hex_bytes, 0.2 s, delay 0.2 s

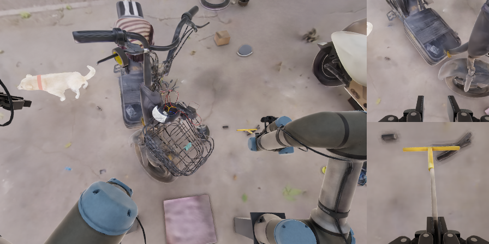R 520 1167 447, 0 99 13, 100 -1 4, 8. L -532 524 328, 18 89 42, 92 0 -39, 32. Camera 1467, 0 90 43, 100 0 0

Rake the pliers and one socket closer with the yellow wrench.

7AB7C57A18017E27EDFFF800800800800800800A41
